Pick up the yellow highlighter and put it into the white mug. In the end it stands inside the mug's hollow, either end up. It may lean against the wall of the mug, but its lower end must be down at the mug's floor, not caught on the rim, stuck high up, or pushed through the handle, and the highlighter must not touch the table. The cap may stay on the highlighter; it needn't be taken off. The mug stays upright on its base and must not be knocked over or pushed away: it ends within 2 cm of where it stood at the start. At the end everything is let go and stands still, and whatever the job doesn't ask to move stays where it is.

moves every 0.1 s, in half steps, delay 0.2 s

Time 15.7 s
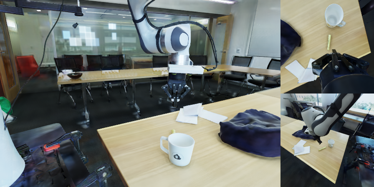C516 R537563422497599487400497497011e473433356

R522596553469508496534
R524584545476506495525
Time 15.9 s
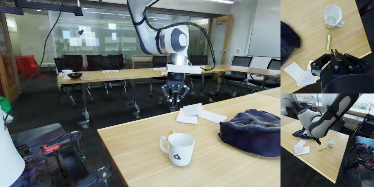C516 R537566424497598480400497500021e473438360

R525578534479506496519
R526566521482506496511
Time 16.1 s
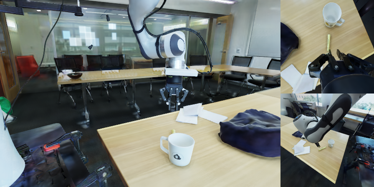C516 R536572427497596473400497501039e474446365

R527556512483506498500
R524550512486504498500
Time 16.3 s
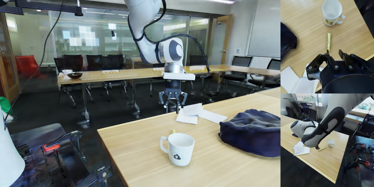C516 R537577428497594467400498504050e474454370

R520546513489502498500
R517540512493502498500
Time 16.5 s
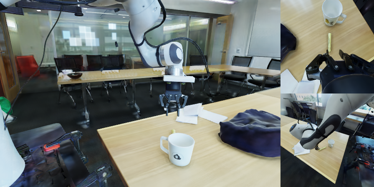C516 R538579428497593464400498505050e474459371

R514536512493502498500
R512534509493502498500
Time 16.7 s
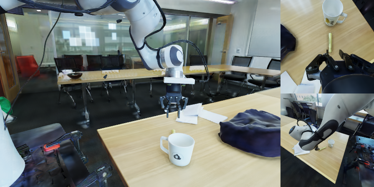C516 R539582429497592461400499506050e474464373

R512532509493500498500
R510532507493500498500
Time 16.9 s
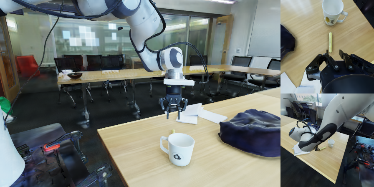C516 R539583429497591460400499506050e474467373

R510526507
R510520507
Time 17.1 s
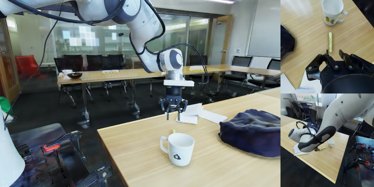C516 R539585429497591458400499507050e473470374

R509516506
R508512504
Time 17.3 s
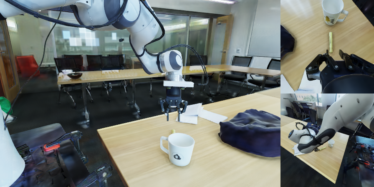C516 R539586429497590457400500507050e473473374

R507510502
R505510504
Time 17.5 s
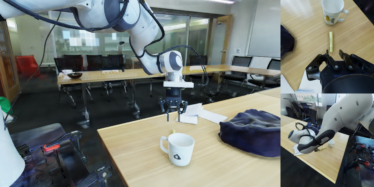C516 R539586430497590457400500507050e473474374

R504510502
R501508502
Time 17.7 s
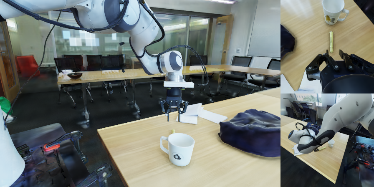C516 R540586430497590457400500507050e473474375

R500506503
hold
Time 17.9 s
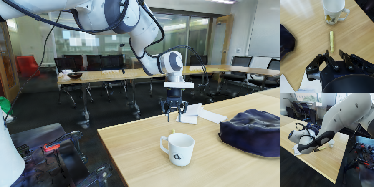C516 R540587430498590457400501507050e473475375

hold
hold
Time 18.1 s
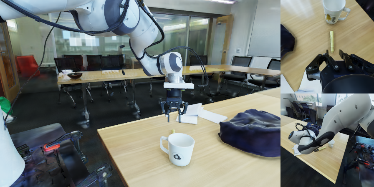C516 R540588430498590456400501507050e473476375

hold
hold
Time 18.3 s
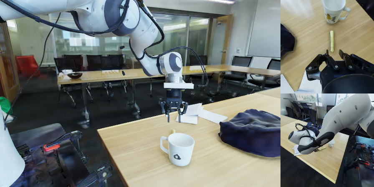C516 R540587430498590457400501507050e473476375

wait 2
R496520488502500503500
R494536479
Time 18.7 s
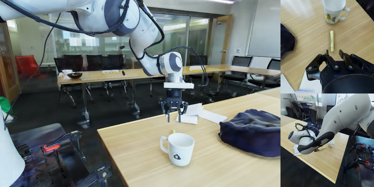C516 R540587430498590457400501506050e473476375

R494542475
R496546475505500504500
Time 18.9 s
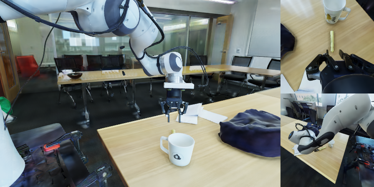C516 R540588429498590456400500506050e473477375

R496542478505500504500
R497536482507500502500
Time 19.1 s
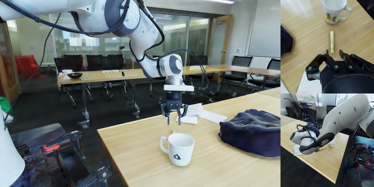C516 R540592427497590456400500506050e474477374

R496526488
R496522491
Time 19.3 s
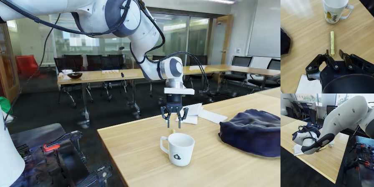C516 R540595426497590456400499506050e474477374

R496520491
R496520491
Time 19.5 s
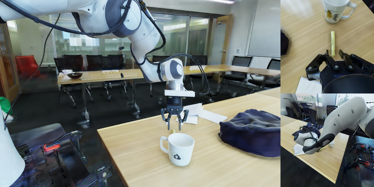C516 R540596425497590457400499506050e474477374

R496520491
R497520492
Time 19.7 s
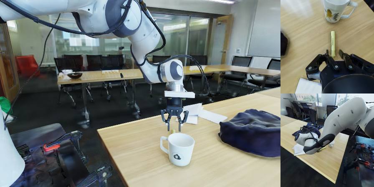C516 R540597424497590457400499506050e474477373

R497518492
R496516495
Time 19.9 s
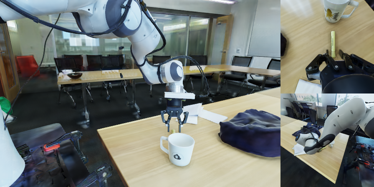C516 R540598424496590457400499506050e474478373

R498512497
R497510500503500500460
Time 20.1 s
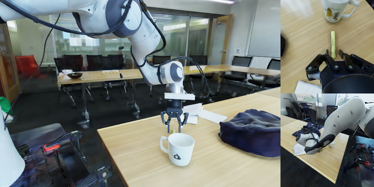C516 R539599423496590457400499506050e475478373

R497508500503500500460
R498508501503500500460
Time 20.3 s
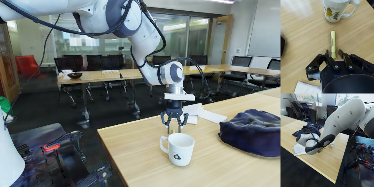C516 R539599423496590457400499506046e475478373

R498506501504500499463
R500506500504500499472
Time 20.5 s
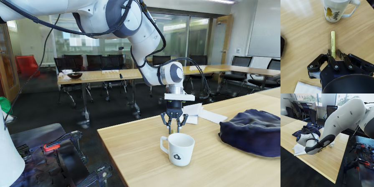C516 R539599423496590457400499506023e475478373

R499504498503500500481
R496504498503500500484
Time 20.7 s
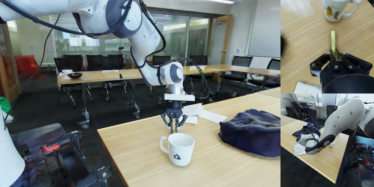C516 R540600423497590457400499506016e475478373

R496504498503500500484
R496504498503500500484
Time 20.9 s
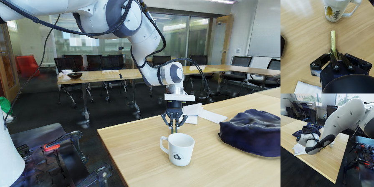C516 R540600423497590457400499506016e475478373

R496504498
R496504498
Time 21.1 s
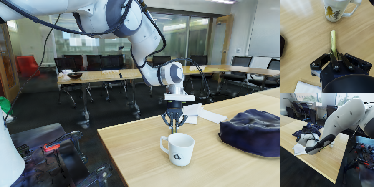C516 R540600423497591458400499506016e475478373

R496504498
R496504498
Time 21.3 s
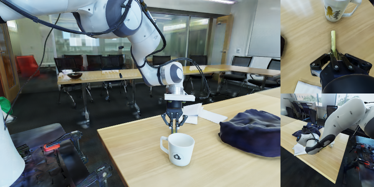C516 R540600423497591458400499506016e475477373

R496504498
R496504498
R496504498
R496504498
R496504498
R496504498
R496504498
R496504498
R496486498
R496468498
R495422496514494502490
R494378495526488505490
R488340487537484510490
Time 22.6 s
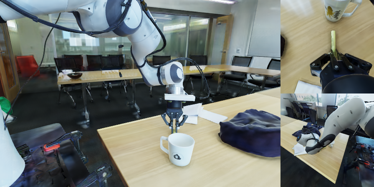C516 R540599424498592460400500505016e475474373

R476360478527488510490
R466354468530486513490
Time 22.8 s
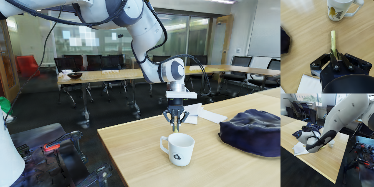C516 R543591426499595468400500501016e476465370

R455354464534480512490
R452348463541476512490
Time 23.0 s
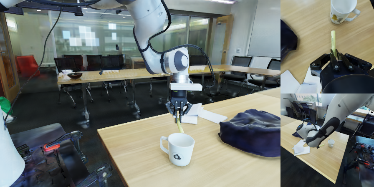C516 R544580425498597475400498498016e477453365

R450338447546476511490
R454374449530482507490
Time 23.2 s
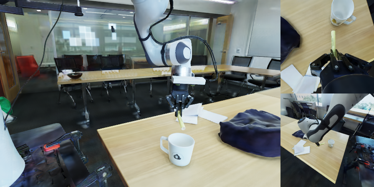C516 R543572424497599485400496493016e477442359

R453374440532482506490
R446386428535480506490
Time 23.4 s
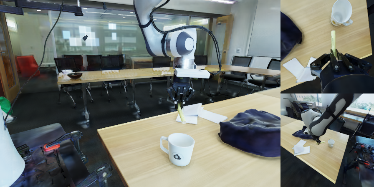C516 R543561421495600496401494488016e476433351

R441386414543476508490
R444420395539476506490
